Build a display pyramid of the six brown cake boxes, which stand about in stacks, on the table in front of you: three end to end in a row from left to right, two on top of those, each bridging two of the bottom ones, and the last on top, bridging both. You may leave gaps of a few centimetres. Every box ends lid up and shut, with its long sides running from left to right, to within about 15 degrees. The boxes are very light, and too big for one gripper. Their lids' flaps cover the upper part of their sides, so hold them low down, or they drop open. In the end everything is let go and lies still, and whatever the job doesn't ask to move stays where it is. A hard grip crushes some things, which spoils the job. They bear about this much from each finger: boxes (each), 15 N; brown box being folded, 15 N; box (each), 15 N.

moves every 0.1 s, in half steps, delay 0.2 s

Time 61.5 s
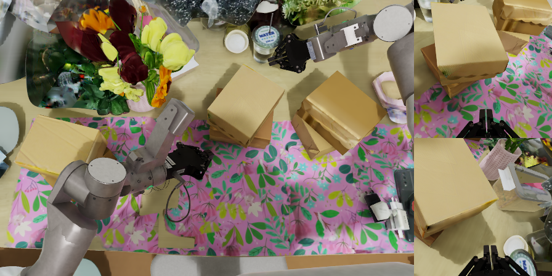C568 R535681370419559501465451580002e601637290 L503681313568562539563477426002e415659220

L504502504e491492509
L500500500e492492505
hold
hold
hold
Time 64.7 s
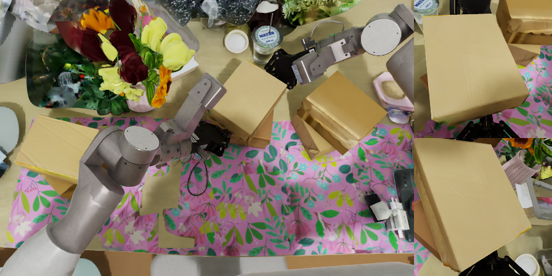C568 R529680358423563499459451577001e613632286 L512680325566565538562482424000e419657239

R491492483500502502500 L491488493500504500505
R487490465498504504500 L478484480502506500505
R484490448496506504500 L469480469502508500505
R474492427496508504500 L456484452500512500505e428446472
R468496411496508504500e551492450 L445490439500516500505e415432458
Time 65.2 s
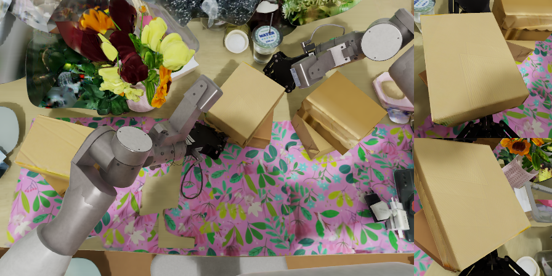C568 R527677354422562501462451579001e617631283 L509678321567566535559482421000e414653237

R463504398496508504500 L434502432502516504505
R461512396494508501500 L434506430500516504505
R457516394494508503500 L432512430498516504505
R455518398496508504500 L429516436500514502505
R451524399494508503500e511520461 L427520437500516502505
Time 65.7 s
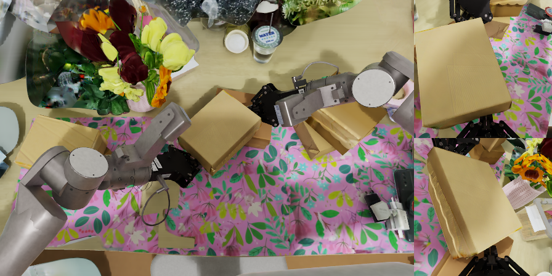C568 R518677334420559508473452584001e627630271 L495677305571566525547481414000e397638225

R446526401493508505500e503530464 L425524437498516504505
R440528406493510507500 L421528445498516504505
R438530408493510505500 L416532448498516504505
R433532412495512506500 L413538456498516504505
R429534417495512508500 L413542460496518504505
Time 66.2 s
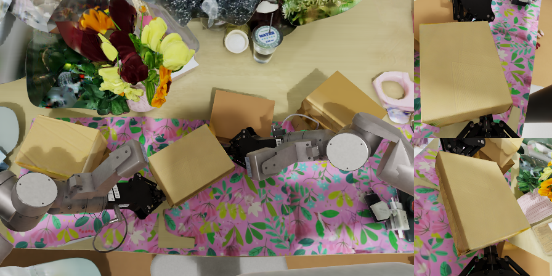C568 R505683313419557516485454587001e628636263 L477682290573567513533482407001e388618212

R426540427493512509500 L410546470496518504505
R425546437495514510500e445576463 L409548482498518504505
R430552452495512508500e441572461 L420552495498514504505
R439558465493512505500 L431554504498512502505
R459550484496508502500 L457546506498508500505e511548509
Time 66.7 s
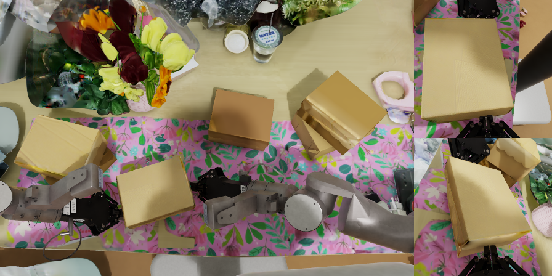C568 R487692297418552526499454589001e619650258 L455693282572569500517482403001e387612209

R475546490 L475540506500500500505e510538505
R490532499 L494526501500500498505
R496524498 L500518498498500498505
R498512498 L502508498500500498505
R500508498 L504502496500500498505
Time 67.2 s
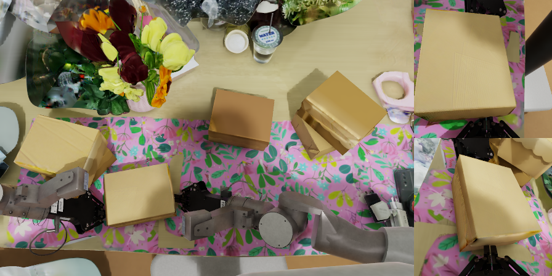C568 R480702294419551528504456590001e611658254 L446703283571570496513481403001e389621211

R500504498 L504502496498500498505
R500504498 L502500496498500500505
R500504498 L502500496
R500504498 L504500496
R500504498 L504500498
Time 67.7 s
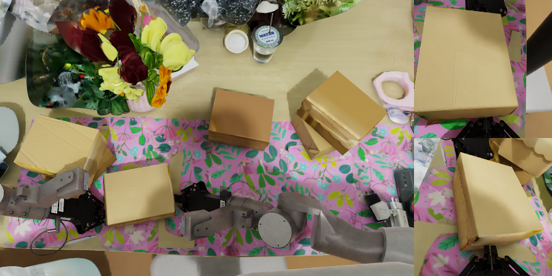C568 R479703294419551528504456590001e610658254 L446703283571570496513481403001e389622211

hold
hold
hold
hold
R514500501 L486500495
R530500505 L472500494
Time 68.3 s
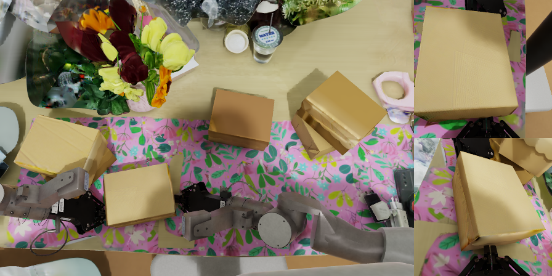C568 R479703294419551528504456590001e611658254 L446703283571570496513481403002e389621211

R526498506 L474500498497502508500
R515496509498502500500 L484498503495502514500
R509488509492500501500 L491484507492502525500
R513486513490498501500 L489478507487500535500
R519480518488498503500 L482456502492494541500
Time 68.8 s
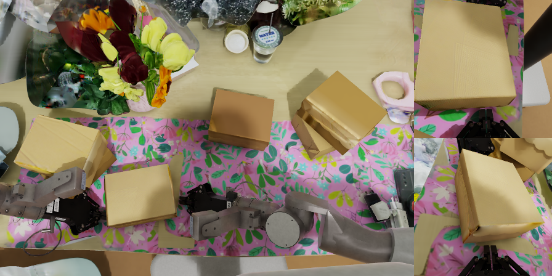C568 R483703293418552526503460591002e614656253 L443703282567574493513479403002e388619211

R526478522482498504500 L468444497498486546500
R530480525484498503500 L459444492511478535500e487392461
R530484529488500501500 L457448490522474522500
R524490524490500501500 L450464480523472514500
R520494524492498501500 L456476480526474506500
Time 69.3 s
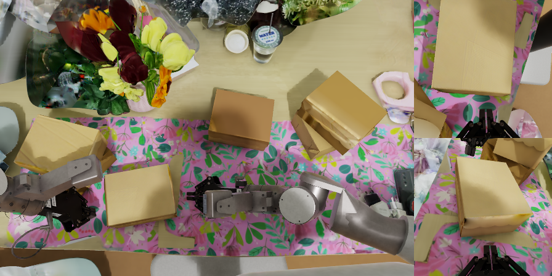C568 R487699295416552514501475597002e617653255 L437692283542591500533485407002e387605208

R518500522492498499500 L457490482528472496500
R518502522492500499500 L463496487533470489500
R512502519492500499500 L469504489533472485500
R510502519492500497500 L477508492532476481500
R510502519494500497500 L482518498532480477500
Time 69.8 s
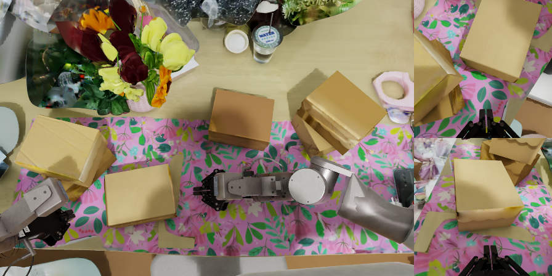C568 R491699297415552506498485599002e619651257 L429686282541583537556510418002e392577197

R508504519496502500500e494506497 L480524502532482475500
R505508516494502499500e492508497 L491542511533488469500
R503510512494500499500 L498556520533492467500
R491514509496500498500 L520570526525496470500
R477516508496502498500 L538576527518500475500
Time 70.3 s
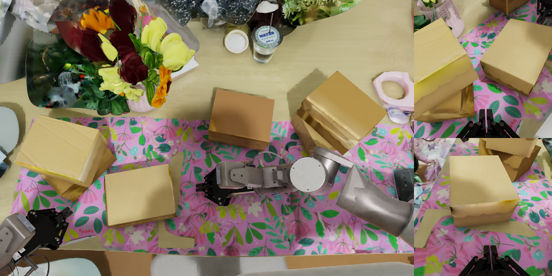C568 R492700298415553502497492600002e617652258 L427690285551553568571518432002e390585199

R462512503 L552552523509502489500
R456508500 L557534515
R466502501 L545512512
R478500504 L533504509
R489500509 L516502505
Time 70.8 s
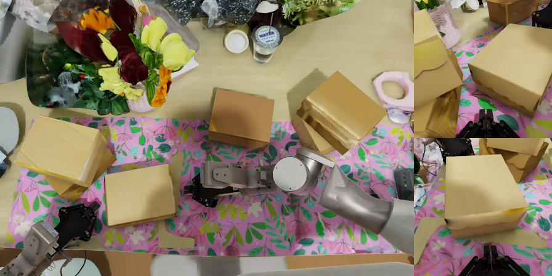C568 R484703298416554500497495600002e611656259 L438702291557538573574515434002e387607207

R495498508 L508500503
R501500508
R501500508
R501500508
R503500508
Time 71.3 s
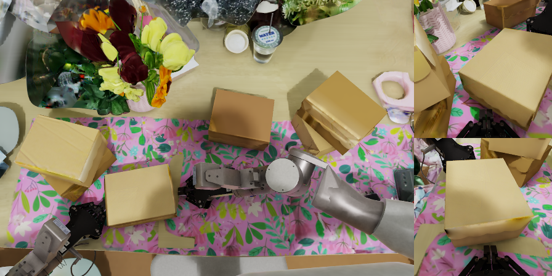C568 R481703297415553500497495600002e608657260 L442702291557537573574515434002e387609208

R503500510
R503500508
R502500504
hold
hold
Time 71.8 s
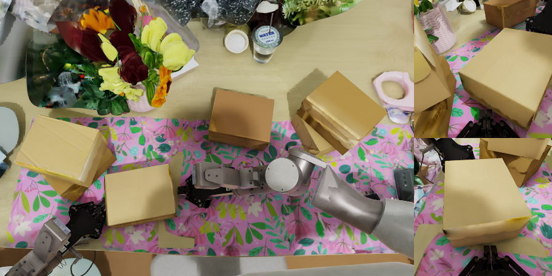C568 R481703298416554500497495600002e608657260 L442702292557537573574516434002e387609208

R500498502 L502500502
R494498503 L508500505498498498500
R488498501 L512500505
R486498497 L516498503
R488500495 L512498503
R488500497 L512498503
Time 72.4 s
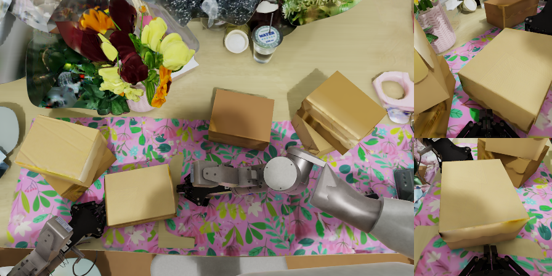C568 R480703299416554501498494600002e607658261 L443703292557538573574515435002e387609208

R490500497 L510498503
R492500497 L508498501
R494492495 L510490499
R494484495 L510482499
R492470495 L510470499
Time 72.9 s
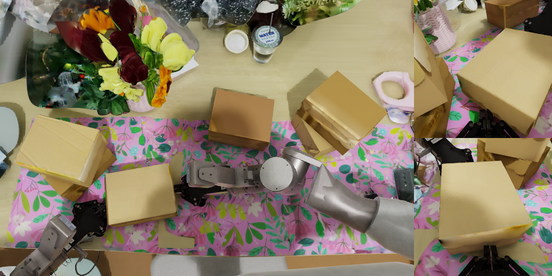C568 R479703299416554501498494600002e606658261 L444703293556538574575515435002e387609208

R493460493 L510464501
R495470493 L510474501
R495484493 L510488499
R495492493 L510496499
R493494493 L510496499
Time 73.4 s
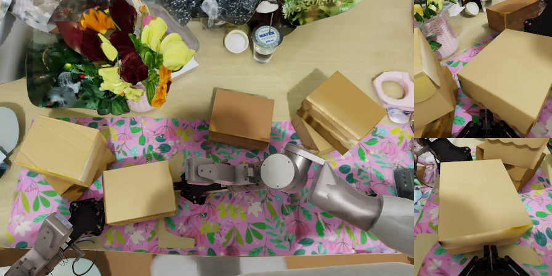C568 R479699299416555502498494600002e607657262 L444698293555538574575515436002e386605206

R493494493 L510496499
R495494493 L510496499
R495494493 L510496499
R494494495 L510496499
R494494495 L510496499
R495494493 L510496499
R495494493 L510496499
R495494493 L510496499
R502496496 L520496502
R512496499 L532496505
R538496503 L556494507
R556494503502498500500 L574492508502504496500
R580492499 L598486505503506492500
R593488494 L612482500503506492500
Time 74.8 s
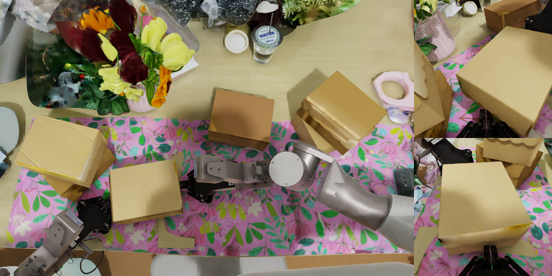C568 R485698300416555502498494600002e611655260 L449698294555539574575516436002e387608207

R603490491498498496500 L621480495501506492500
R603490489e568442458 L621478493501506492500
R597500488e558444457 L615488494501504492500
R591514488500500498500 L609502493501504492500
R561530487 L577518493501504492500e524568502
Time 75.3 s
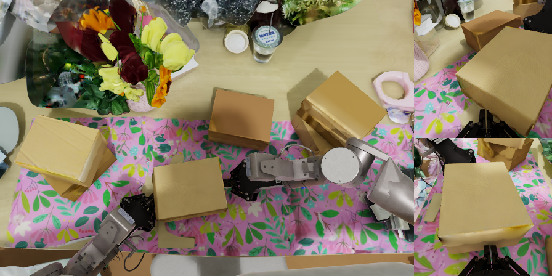C568 R509696300417556501497493600002e628642254 L474696295557537573574515435002e388618211

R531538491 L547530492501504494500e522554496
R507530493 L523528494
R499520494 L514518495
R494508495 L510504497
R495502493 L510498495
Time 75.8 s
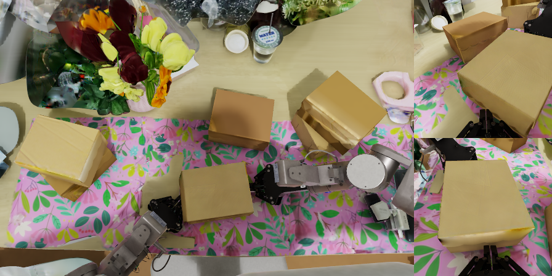C568 R521702299418557501497493600002e633636250 L486702295559535573574513434001e393631212

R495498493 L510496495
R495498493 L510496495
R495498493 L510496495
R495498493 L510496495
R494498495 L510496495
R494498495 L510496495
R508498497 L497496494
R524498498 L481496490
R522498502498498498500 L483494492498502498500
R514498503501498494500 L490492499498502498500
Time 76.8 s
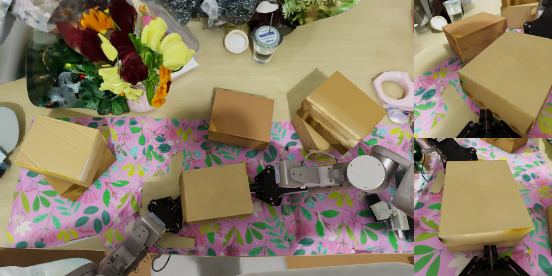C568 R521702299417556501496493600002e633636250 L485702294560534572573513433001e392630212

R507472511501492488500 L495464508501504490500
R511450515502484482500 L491440513499506486500
R518412546508478477500 L500410526498510480500
R528390565510474473500 L511386535498512476500
R538380592518480481500 L537388541498514478500
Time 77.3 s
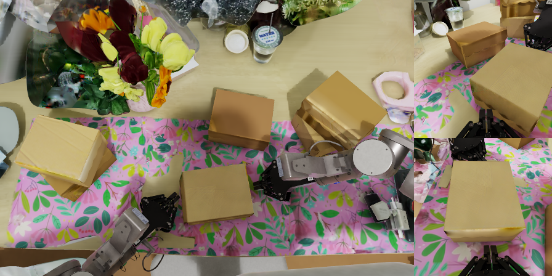C568 R526696300425565492486496599002e635632253 L483694295565531569572504430002e390625212

R543388604519488492500 L561404541496516482500
R560410612518496500500 L585424542495518486500e514548525
R568420614520502506500 L599436543495518490500e525574536
R585440612517508512500 L611452542495518492500
R593450609517510518500 L619464539499520494500
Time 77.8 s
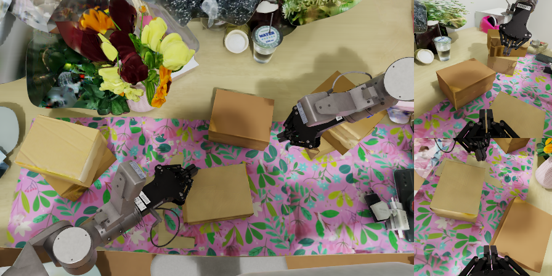C568 R538671321433574491471486595002e633627264 L496673304578524557561489422002e391625216

R607470604516512520500 L625480537500524498500
R612482600518514522500e508482495 L627490535500526502500
R619502589520514522500e507488495 L626504531503528506500e588570590
R626518579520514522500 L624514527507530509500e597558589
R621538561518514520500 L610526524509532511500
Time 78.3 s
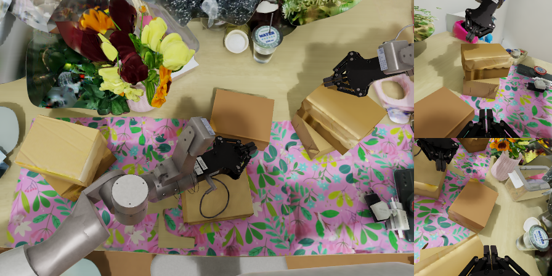C568 R562661347421560508482465592002e634624264 L527669313588526539544486411002e405644236

R614554546519512518500 L599532521515536513500
R596566524519510514500 L575540513517534514500
R579570513517508510500 L555542509517532514500e557494557
R552558499510504505500e489508513 L532536505513524511500
R532544497506504503500e497498508 L518522504510516505500
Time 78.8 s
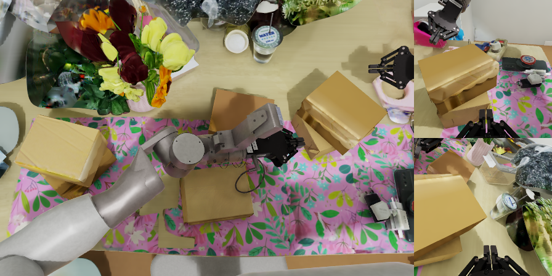C568 R589671359414544525496445583002e632628266 L552676317593532515515501401002e424650256

R518524498 L508512499506508503500
R508508499 L502506498
hold
hold
hold
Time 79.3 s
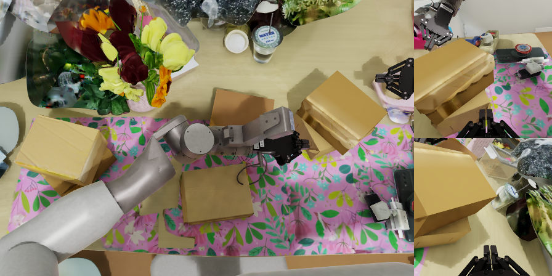C568 R595678358413541528498441581002e630629268 L555681318593535508506507400002e429649261

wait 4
R494514495 L506506505
R491526489 L509514511
R471534467498498498500 L524520526502496502500
R452534454 L539520538
R454524450 L539510534
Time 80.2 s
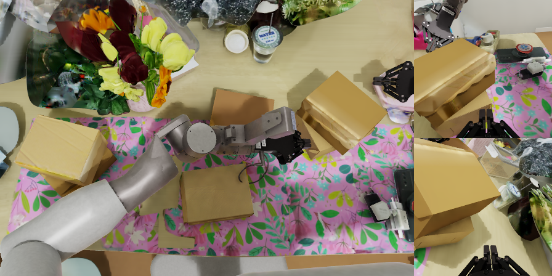C568 R594681357413541529499441580002e631629266 L556682320593536509506508401002e432650262

R464514457 L530504529
R476506472 L520502520
R486504481 L513500513
R493500491 L505498507
R495496493 L502496502
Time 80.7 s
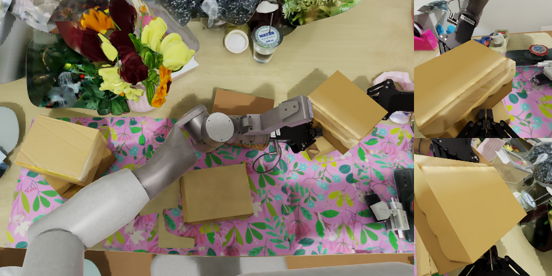C568 R585685349414542528498441581002e636627258 L564684326593536510507509401002e440649266

R494486495 L500486502
R494478495 L500474502
R494476495 L502470504
R496478496 L502472504
R494488495 L500482504
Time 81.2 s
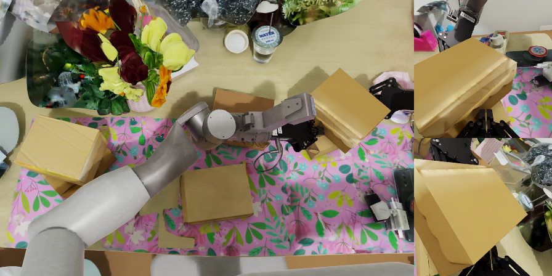C568 R585681348414542529498441581002e637624256 L564681326593537509507508401002e440649267

R494496497 L500490504
R494500497 L500494504
R494500497 L500494504
R494500497 L499496506
R494500497 L500496504
R494500497 L500496504
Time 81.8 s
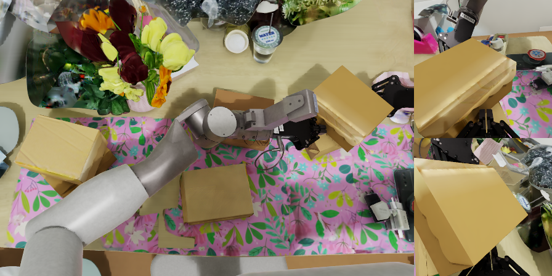C568 R585679348414542528498441581002e638622256 L564679326593537509507508401002e440648267

R494500497 L500498504
R485500493 L490496499
R475498490 L482496494
R457496482500494498500 L465494487500496500500
R442494477500492498500 L451494482
R420488471502490500500 L432488474500494498500
R409486466502490500500 L420486469500492498500
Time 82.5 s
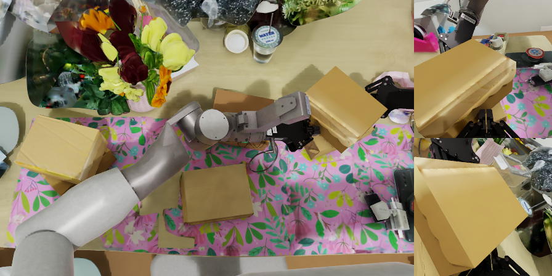C568 R579679347414543528497441581002e639621255 L559678325592537511508509401002e434648265

R401482461500488500500 L415484464500492498500
R401480461500488500500e496516496 L413482464500492500500e430502432
R399478463502486502500e492528497 L413482466500492500500e434498426
R397478463502486502500 L415480464500492498500
R397478463500488502500 L415482462500492500500
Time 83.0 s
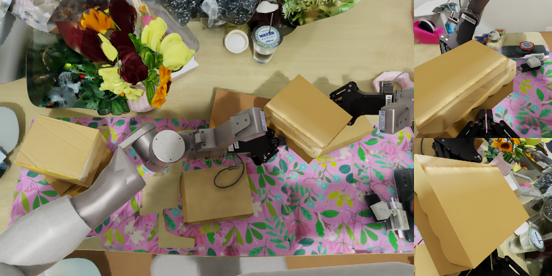C568 R557675340413544522490441580002e639622254 L538674317592536517515509401002e416647251

R397474465502486502500 L415482464500490500500
R397476465502484502500 L415484464502490500500
R395476465502484502500 L415486464502490500500e449464415
R395476465502484502500e460560523 L415488462500488500500e454456412
R395476463502484502500e452562524 L417490461500486500500
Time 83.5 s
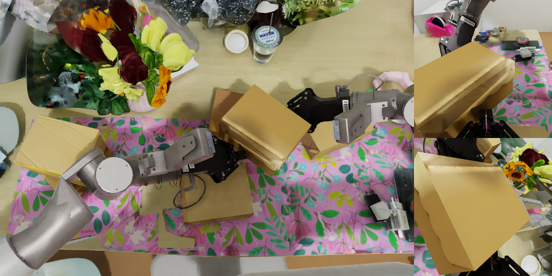C568 R533671332412545513482441578002e634630257 L517670308590535524522510403002e400639233

R395476463502482504500 L417494461500486500500
R395480463502480504500 L419496461500486500500
R395484463502480502500 L419500461498484502500
R395488461502478502500 L421504459498482502500
R395494459502476502500e420544541 L423508457500480502500
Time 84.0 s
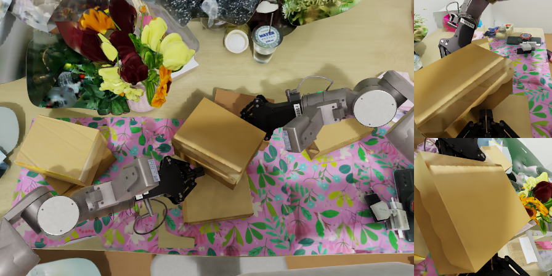C568 R509668325411545502471440575002e622642265 L496667298587534536534510407001e389621214

R395498457502474502500e414540541 L426512455498480502500
R396504455502472502500 L432520454498478500500
R398510455502468502500 L436526454498474500500
R402522453500464502500 L442536453496472500505
R406530454500464502500 L448544455496470500505e503466514
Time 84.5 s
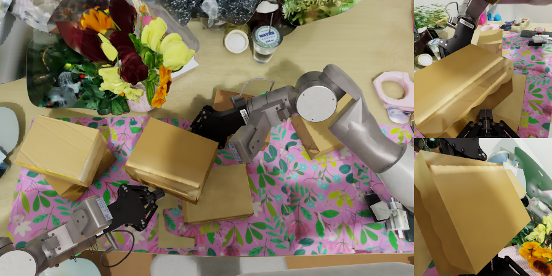C568 R484669317412546485457438566001e603651275 L477668288579533552551512415001e387596205

R416544454502462500500 L459554460496466500505e497506514
R424554453502460500500 L471564461496466500505
R439566459502464500500 L485574469498468498505
R453574462500466500500e415474531 L494580475498468498506
R471582469500476498500e434478522 L499584484498476498506
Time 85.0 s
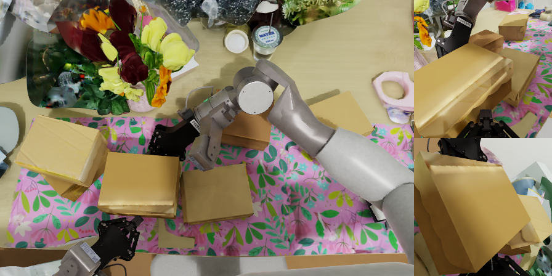C568 R465680308421546460439437548001e580651285 L466680279561533572573512433000e387594206

R486586477502484498500 L503584490498486498505
R495570484500492498500 L500568498500494500505
R497552488 L498550502500496502506
R499532490 L496530504502498500506
R499524490 L498518502502498500505
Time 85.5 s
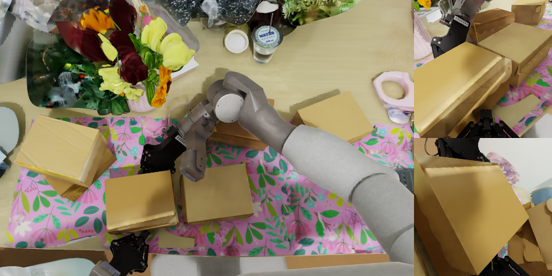C568 R460698304428546449433436537001e566648288 L467699275551534579582511443000e388615202

R499514490e493492505 L496508504500498500505
R499508490e497492506 L498502504500500500506
R503506492 L495500506500500500506
R503504492 L495500506500498502505
R503504492 L495500506502498502505
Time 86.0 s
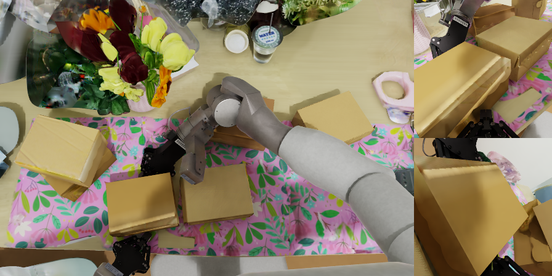C568 R459702304427546449433436538001e564648288 L467703274551533579582510443000e389618202

R501504492 L493500505502498500506
R501504492 L493500505500498500506
R501504492 L495500506500498500505
R501504492 L495500506500500500505
R501504492 L495500506502500502506
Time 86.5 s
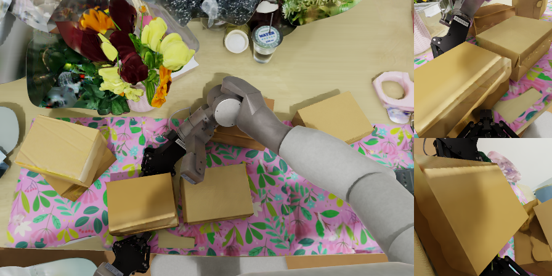C568 R459702304427546449433436538001e564648288 L467703275551533580582510444000e389619202

R501504492 L495498506502498502506
R501502492 L493498505500498500505
R501502492 L495498506500498500505
R501502492 L495500506502498500506
R501504492 L495498506502498500506
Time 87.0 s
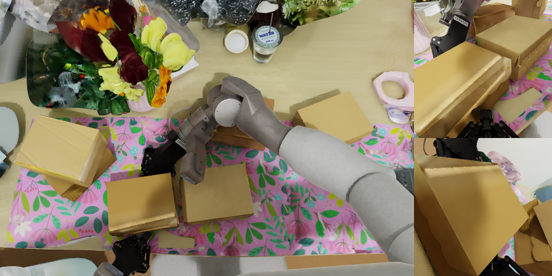C568 R459702304428546449433436538001e564648288 L467703274551534579582510443000e389618202

R501504492 L495498506500498500505
R499502492 L495498506500498502505
R499502492 L495498506502500502506
R501504492 L495498506502500500506
R501504492 L495498506502498500505
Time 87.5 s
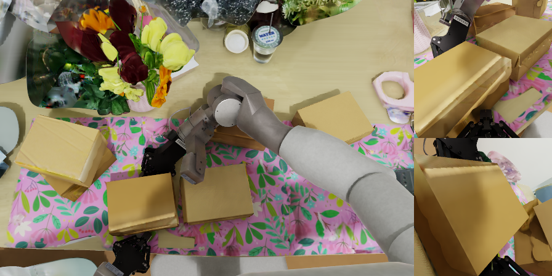C568 R460702304428546449433436538001e564648288 L467703275551534579582511443000e389618202

R501502492 L495498506500498500505
R501502492 L495500506500498500506
R497504508 L499500490502498500506
R494504522 L500498476502500500505
R498498520 L504498476500500498505
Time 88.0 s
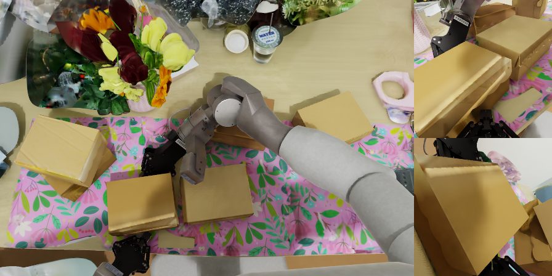C568 R460702304428546449433436538001e564647289 L467702274550533580582511444000e389618202

R507494515498502498500 L505496484500502498505
R529484513495504492500 L517476491507504493505
R547472516493506487500 L525458490511504487500
R584458525491510485500e600480523 L540440498514506479500
R611448534490514481500e624468523 L552428503516510475500
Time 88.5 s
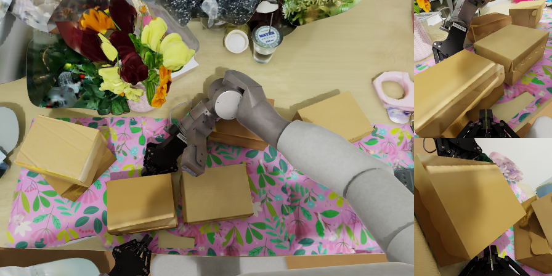C568 R462700306430547447430441540002e565645290 L469698272552527581582511444002e390618201

R633456540492516477500 L555434517514510479500
R631454538494518481500 L554446529510510483500
R633460538495520484500 L553456539505512486500
R633462538497522484500 L552464545503512492500
R633468538497524486500e611446472 L552470551498512498500e508524501
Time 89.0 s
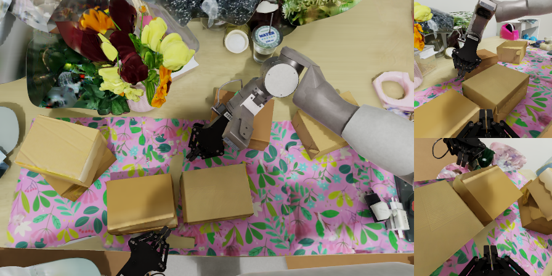C568 R491688314431554452428457555002e594639291 L481683276562508578578502438002e390622202

R633470538499524488500e601442467 L554474553496512500500e510526503
R639480538499526486500 L551480555494512501500
R637480538499526488500 L553484555492514505500
R637484538501526488500 L555486559491514509500
R637488538501528488500 L557488559491514511500
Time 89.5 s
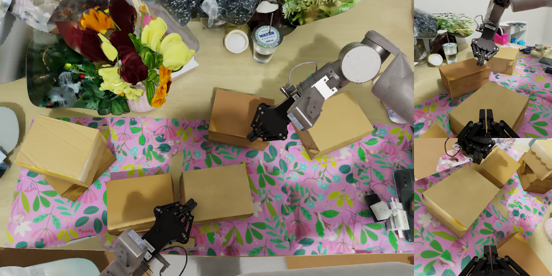C568 R525681322429561465437467571002e619627283 L494678289570512571571498430002e393628204

R637492538501528490500 L559490559489514513500
R637494538501528490500 L561492560488514517500
R633500538501528490500 L561492556488516519500e539564556
R627504537503528492500 L562494554488516521500e549564564
R621508537501528494500 L560500553490514525500
